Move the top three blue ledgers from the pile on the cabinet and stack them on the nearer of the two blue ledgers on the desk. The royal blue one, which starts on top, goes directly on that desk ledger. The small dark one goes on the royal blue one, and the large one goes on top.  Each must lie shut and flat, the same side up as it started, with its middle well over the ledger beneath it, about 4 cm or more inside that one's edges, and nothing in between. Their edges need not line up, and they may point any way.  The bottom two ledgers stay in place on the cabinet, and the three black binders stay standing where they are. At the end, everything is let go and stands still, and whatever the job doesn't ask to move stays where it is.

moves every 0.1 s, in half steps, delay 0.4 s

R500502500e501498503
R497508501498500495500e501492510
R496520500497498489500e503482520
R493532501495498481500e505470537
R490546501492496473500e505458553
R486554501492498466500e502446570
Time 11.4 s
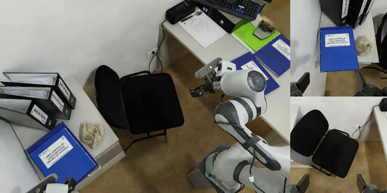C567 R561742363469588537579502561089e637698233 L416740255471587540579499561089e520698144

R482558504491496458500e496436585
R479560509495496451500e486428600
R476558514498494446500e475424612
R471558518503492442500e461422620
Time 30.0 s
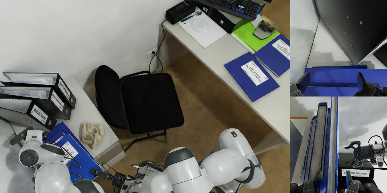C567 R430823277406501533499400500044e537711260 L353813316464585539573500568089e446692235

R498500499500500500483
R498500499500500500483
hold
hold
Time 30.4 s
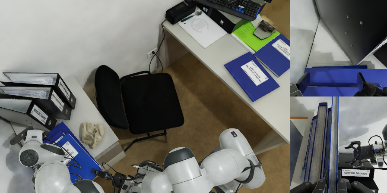C567 R430823277406501533499400500016e538710260 L353813316464585539573500568089e446692235

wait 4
R498488499501500503490
R501478498
R502464497504500505490
R505450496504500505490
R513432493504500505490
R518416492503500506490
R529402489503500506490
R535392487503500506490
R526408490502500508490
R517426494501502507490
R510446499501502507490
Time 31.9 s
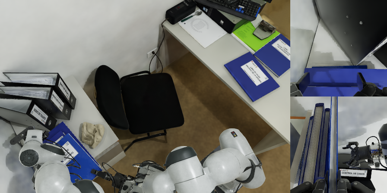C567 R431819276406500533499400499016e540707261 L353813316464585539573500568089e446692235

R503462502501502507490
R499466502501502507490
R497466501502502508490
R496466500502502508490
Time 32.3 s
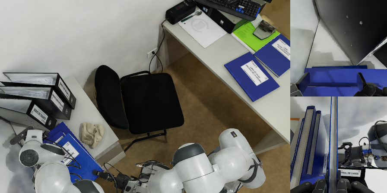C567 R435811275405500532499400498016e545700262 L353813316464585539573500568089e446692235

R497470501501502507490
R501480503
R503490504
R504498505
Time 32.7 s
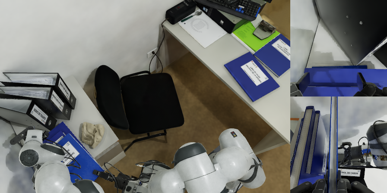C567 R435810275405500532500400498016e545699262 L353813316464585539573500568089e446692235

R503504504
R501504503
hold
hold
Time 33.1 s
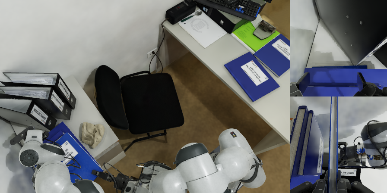C567 R435806274406497533502400498016e547698262 L353813316464585539573500568089e446692235

hold
R523502517500508500490
R548502533500516500490
R571502546500520500490
